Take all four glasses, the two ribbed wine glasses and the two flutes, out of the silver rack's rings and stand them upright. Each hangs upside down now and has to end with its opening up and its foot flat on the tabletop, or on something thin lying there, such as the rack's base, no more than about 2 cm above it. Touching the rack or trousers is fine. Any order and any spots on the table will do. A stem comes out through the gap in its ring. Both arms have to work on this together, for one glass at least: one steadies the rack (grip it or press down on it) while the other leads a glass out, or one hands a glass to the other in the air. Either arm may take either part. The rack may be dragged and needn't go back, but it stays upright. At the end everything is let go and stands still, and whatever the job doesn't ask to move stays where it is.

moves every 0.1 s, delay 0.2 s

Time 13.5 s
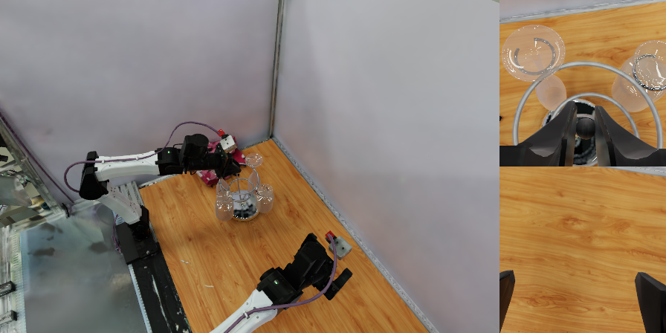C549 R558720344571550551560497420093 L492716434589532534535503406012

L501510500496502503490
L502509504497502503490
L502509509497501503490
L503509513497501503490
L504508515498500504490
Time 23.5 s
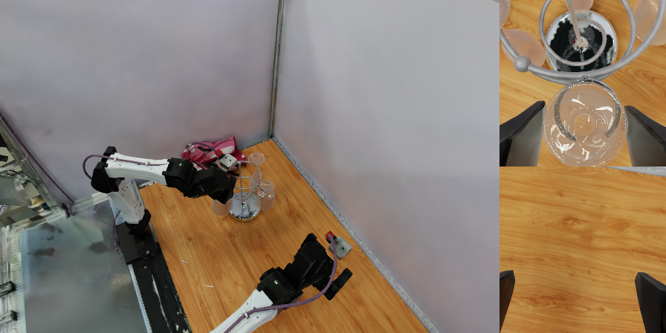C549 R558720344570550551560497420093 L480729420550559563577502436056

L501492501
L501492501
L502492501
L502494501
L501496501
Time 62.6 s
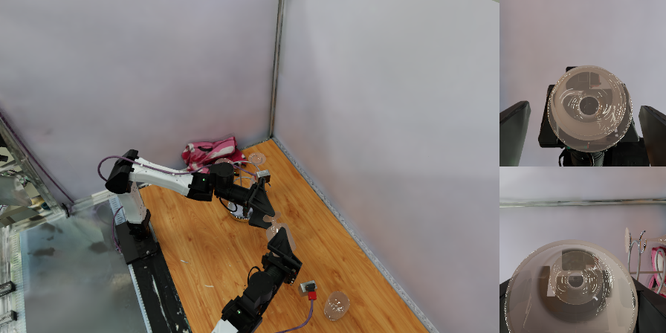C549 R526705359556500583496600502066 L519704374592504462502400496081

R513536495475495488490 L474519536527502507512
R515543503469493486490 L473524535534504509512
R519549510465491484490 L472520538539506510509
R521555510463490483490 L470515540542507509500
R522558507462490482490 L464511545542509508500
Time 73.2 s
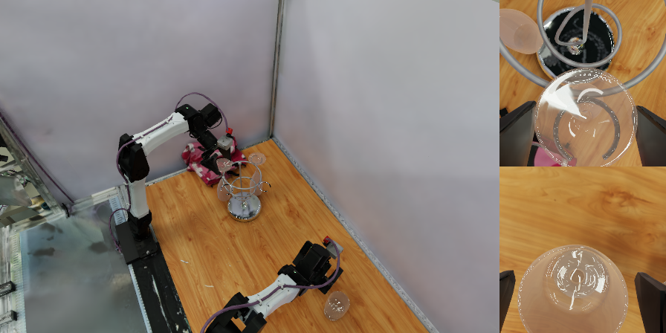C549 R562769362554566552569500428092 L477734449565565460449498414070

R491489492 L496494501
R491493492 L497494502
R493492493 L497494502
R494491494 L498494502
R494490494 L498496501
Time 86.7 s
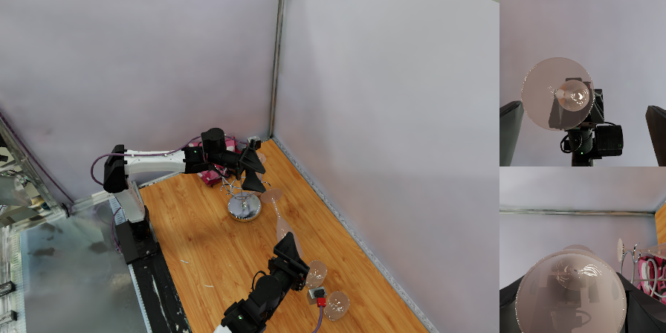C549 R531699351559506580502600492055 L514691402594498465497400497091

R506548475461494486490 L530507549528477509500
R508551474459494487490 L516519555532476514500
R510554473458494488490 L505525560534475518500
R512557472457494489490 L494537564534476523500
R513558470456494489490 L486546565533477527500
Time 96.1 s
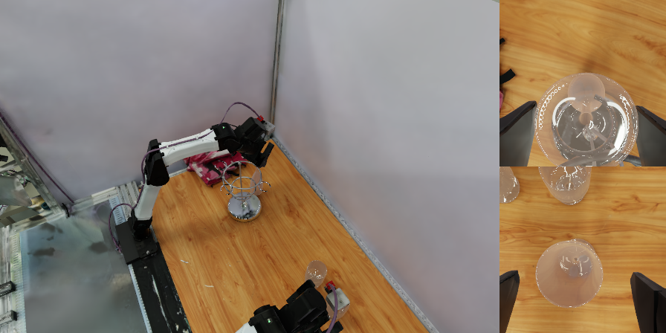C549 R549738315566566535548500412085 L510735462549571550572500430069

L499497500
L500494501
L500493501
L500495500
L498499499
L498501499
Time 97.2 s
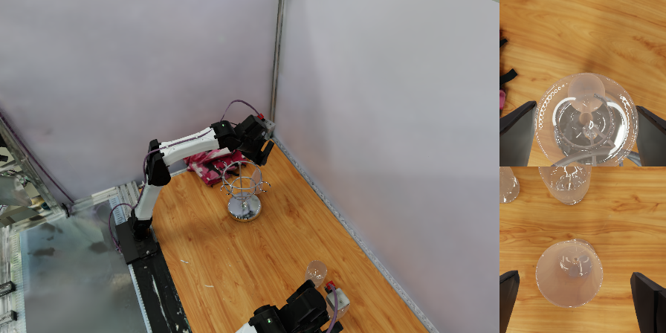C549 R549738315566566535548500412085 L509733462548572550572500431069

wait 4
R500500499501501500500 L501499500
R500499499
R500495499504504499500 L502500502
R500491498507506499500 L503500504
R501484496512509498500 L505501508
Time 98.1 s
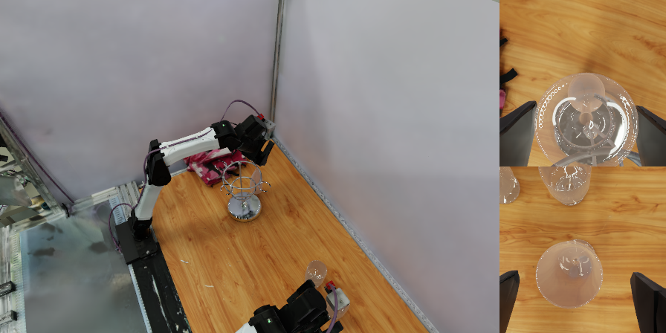C549 R549738315566566536547500412085 L510733462548572550572500431069

R500477494516511497500 L507501511
R500469491519513496500 L508501515
R499464492521514495500 L509501518
R497463495523512495500 L510501520
R496465497524511495500 L510501519499501499490
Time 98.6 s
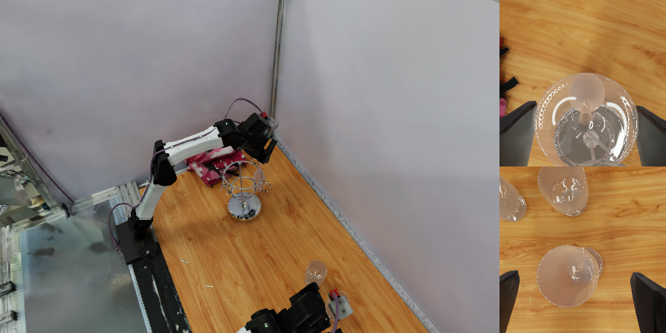C549 R550733313571560536537510408085 L513733466548571551572501431069

R494467498525510496500 L509500519498500497490
R493466500525509497500 L508497519498499494490
R491465503526507497500 L508489521499497487490
R489465505526506497500 L507483521499496481490
R487467508527504498500 L508475518500495472490
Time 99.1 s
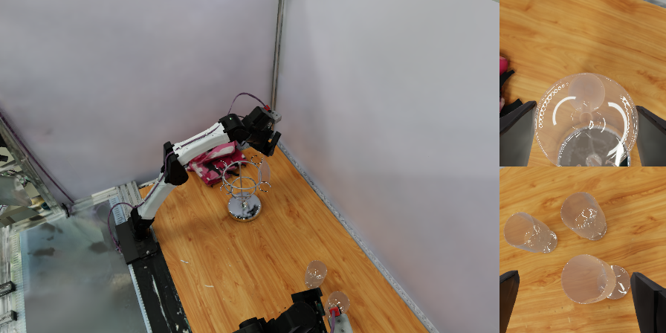C549 R549722312580547539525532409085 L517732475549569553574499433069

R486467510527502499500 L507458514501494463490
R485468512527501499500 L509438505502495454490
R483469514527499500500 L513423500503496448490
R481471516527498501500 L516421489501500446490
R479472519526496502500 L517426481499503446490
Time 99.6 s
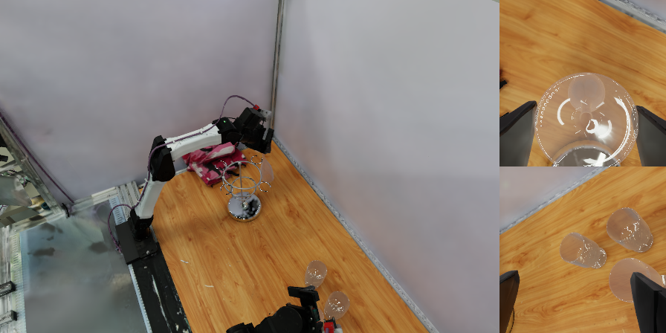C549 R545711315583533546521557421085 L514734480557560556577482439069

R478474521526494503500 L517432469496508449490
R477476523526492503500 L516433461494512451490
R476479524525491505500 L517431451492516454490
R475479525524491505500 L516428443491520457490
R474480526524490507500 L516430433489523461490
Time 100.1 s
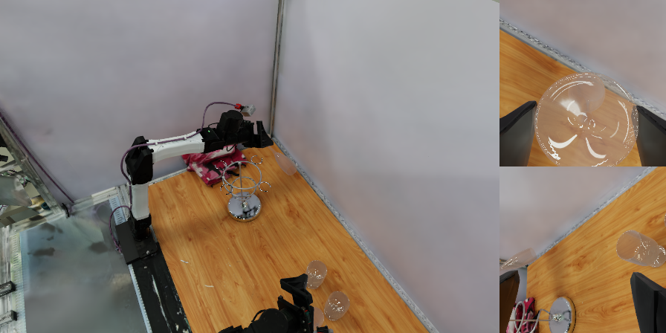C549 R539704321581521555520578441085 L517721474579530553560446441069

R474482525523489507500 L516435425487527465490
R475485524522489509500 L513443421484529471490
R475487524522488509500 L510449421482530476490
R474489525521488510500 L505457420481531482490
R474490525520487511500 L501462418479532486490
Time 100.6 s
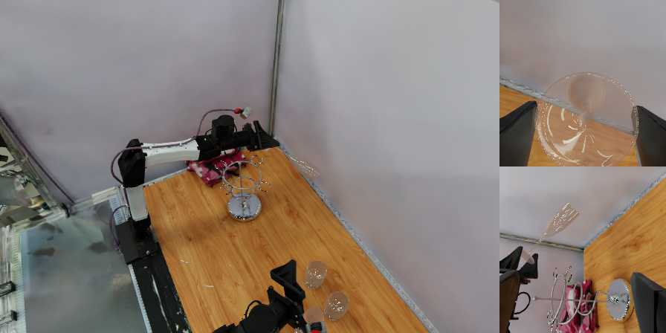C549 R531700330572513568517592465085 L524706454595506531524422442069

R474490523519488512500 L495467417478533490490
R475490521519488512500 L491469416477533493490
R479493518516490511500 L483472418476533497490
R481494514514491510500 L477476419475532500490
R486492509511493507500 L468482424474531504490
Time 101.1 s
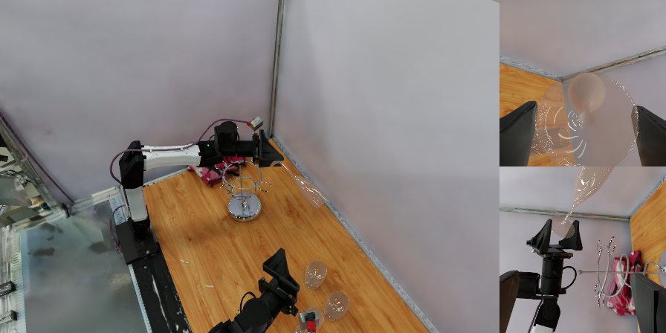C549 R523700339561508579505599486085 L528701429600502498501408460069

R490492506508495504500 L462488428474530507490
R493494503506496502500 L460495438476527509490
R494496502504497501500 L461499448479524509490
R494498502502497500500 L468499461484518507490
R495498501 L473498471488514504490
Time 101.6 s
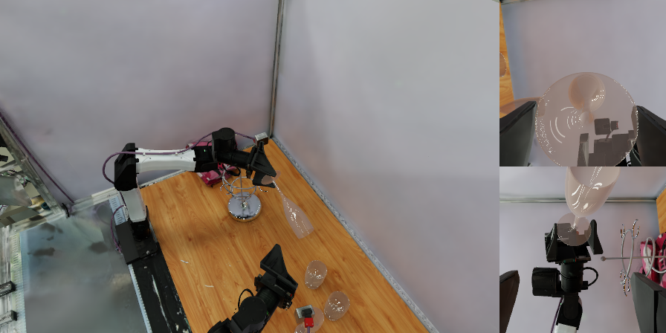C549 R520699342557504582498600497085 L521698406595503468498401486069

R495498501 L480496479492510502490
R495498501 L484495484495508500490
R497499500 L486493487496506499490
R498499500 L487493488497506499490
L487493488497505499490
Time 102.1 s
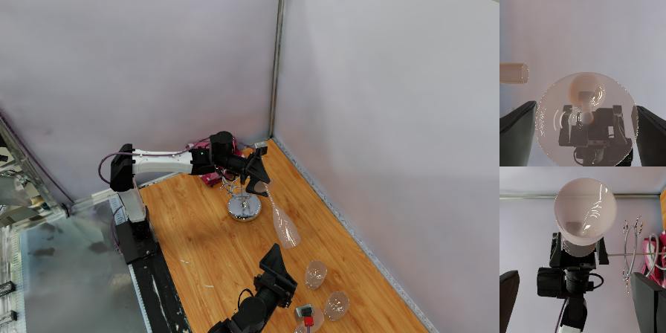C549 R520699342555503583498600498085 L516699400591504459503400497069

L487493488498505498490
L489494490498505498490
L493494493499504498490
L497496497
hold
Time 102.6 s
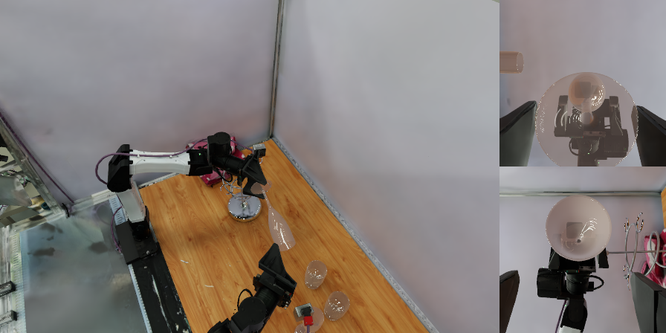C549 R519698342555503584498600498085 L513698397589503455503400499069

hold
L501501501
L501501501
L501501501
L501501501
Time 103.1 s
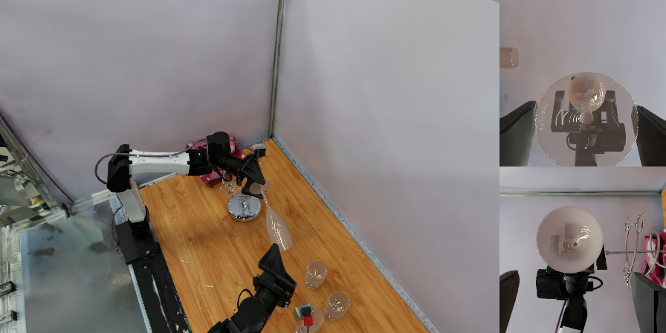C549 R519698342555503584498600498085 L513697396589502454502400499069

L501501501
L501501501
L501501501
L501501501
L501501501
L501501501
L501501501
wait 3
R501500502
R502499504
R506498511500501500500
R509496518
R512494524500502500500
R513488526501503499500
R512482526503504497500
R512481526504503496500
R512483523504503497500
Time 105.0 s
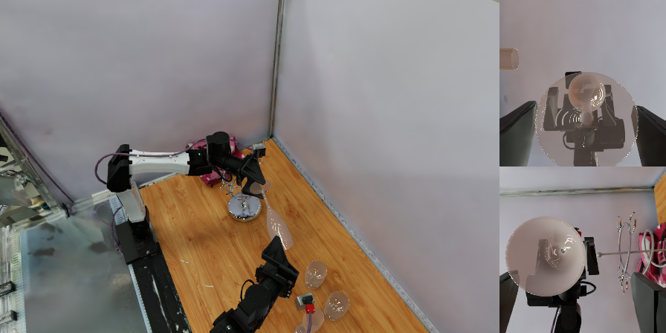C549 R521702351553507584495600495085 L513697397589502454502400499069

R512484521503503497500
R509484515503503497500
R507484510503503497500
R505484504503503497500
R505485502503503497500
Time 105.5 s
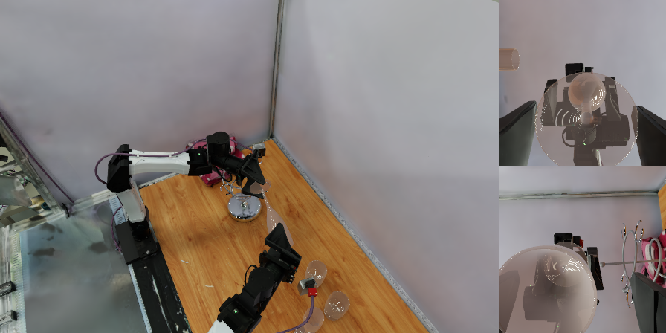C549 R523701359554507584496600495085 L513697397589502454502400499069

R504485502503502498500
R503486502503501498500
R503487502502501498460
R502489502502501498460
R501493501501501499460
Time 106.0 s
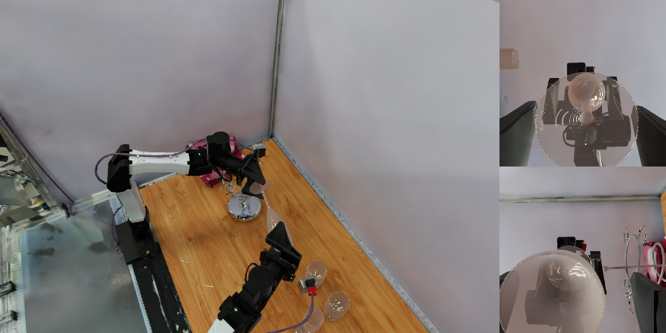C549 R524700360555505583497600496080 L513698397589502454502400499069

R501498501501501500460
R501498500501500500460
R501498500501500500460
R500498500
hold
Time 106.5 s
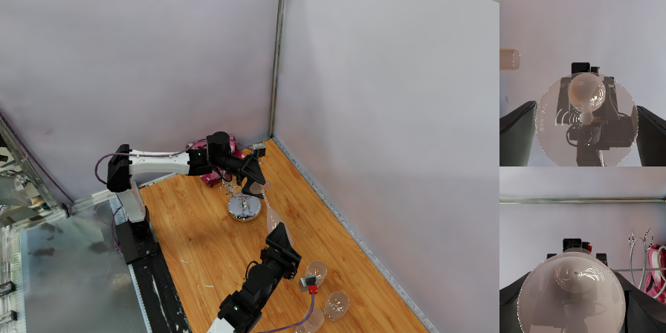C549 R524698360556504583498600497054 L513698397589502454502400499069

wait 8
L500500500500500500524
L500500500500500500524
L500500500500500500523
hold
R500502500
R500503500
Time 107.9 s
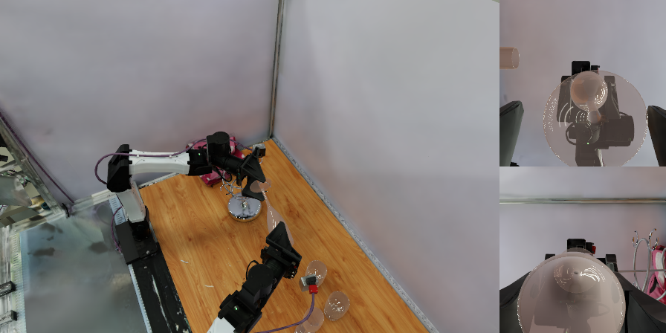C549 R524697360556502583498600499054 L513698397589502454502400499092

R500503500
R501503497 L500499502
R501503495 L499498504
R503505489496500499490 L495493510
R505507484494499498490 L492489516
R506513480488498494490 L486482524
R504518478483497490490 L481477532
R499524483476494486490 L477474533
R496528488471491483490 L473472531
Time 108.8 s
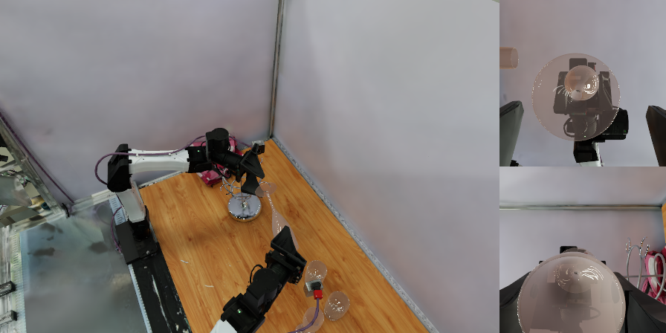C549 R528699356557505582499600494054 L512696401589502454502400500092

R496533492467490481490 L474474524
R498538493464489480490 L476478519
R501547493462489480490 L481486510
R504553492460489481490 L485491505
R504555489460489482490 L489495502
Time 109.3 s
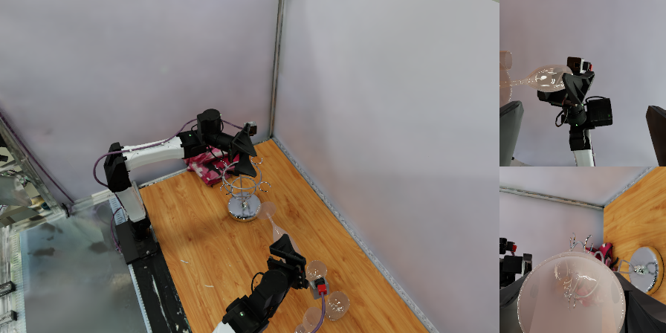C549 R529705353554518582521592466054 L506687413589501455501400500092

R505552488460488482490 L491495501
R506550486461488481490 L492494501
R506549485460488481490 L493494501
R506549483460488481490 L493494502
R505547483460487481490 L494494501
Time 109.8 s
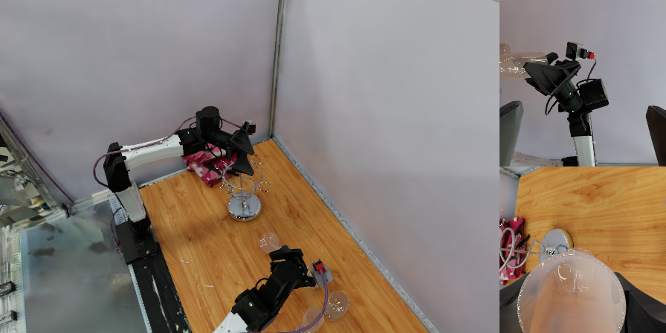C549 R532720351551540576544564437054 L504686414588502453503400501092

R504545482462486482490 L495495500
R505544481463486483490 L498498499
R504543482467488485490
R503541484471489487490 L501503501
R501540486477491491490 L501503501
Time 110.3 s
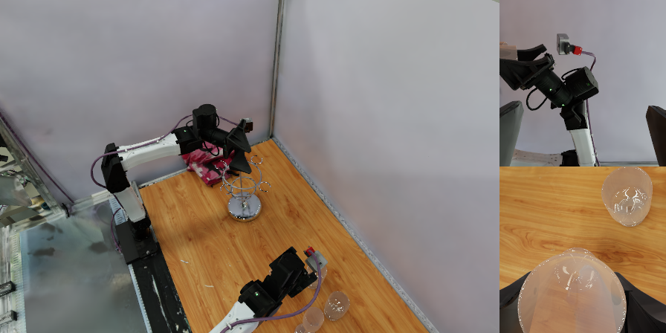C549 R535735348551557564564525427054 L502684414589502454501400500092

R499543487482493494490 L501502501
R498545488486496498490 L501502501
R497542490490497499490 L501502501
R497533493493497499490 L501502501
R497527494495498499490 L501502501
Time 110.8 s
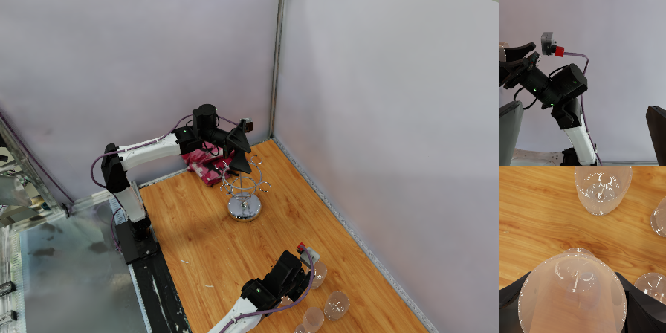C549 R536745345552564556571504429054 L502684414589502454501400499092

R497523495496498499490 L501502501
R497522495496498500490 L501502500
R496520495495498501490 L501502500
R496519494495498501490 L501502500
R495518494495498501490 L501502500
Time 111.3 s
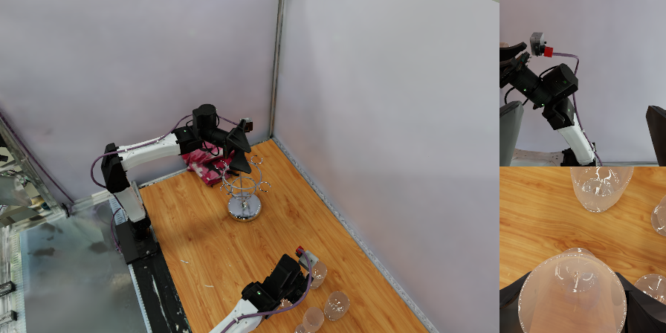C549 R537750345553564556571502430054 L502684414589502454501400499092

R495517493495498501490 L501502500
R494518493495498502490 L501502500
R494518492494498502490 L501502500
R494516493495499502490 L501502500
R496510495496499501490 L501502500
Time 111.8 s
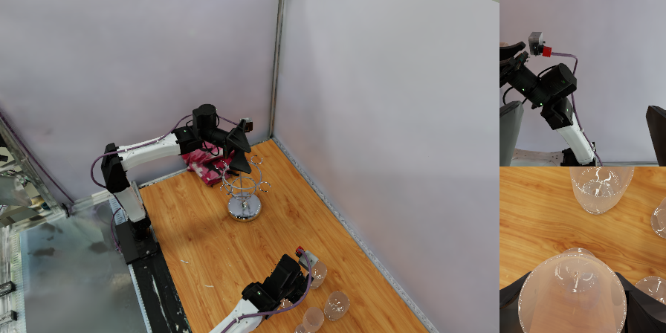C549 R537751345553564556572502430054 L502684414589502454501400499092

R497507497 L501502500
R497506496 L501502500
R498506496 L501502500
R498506496 L501502500
R498506496 L501502501
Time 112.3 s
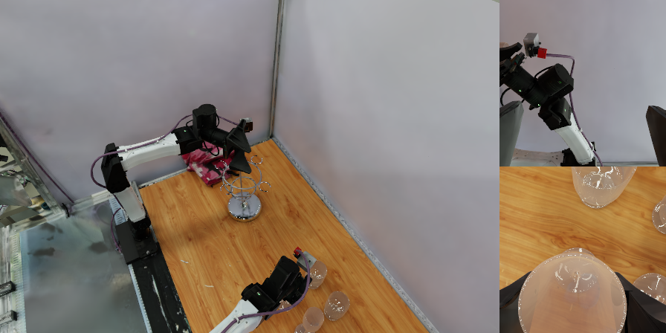C549 R536752345552565556573500431054 L502684414589502454501400499092

R498506496 L501502500
R498506496 L501502500
R498505496
R498506496
R498506496
R498506496
R498506496
R498505496
R498506496
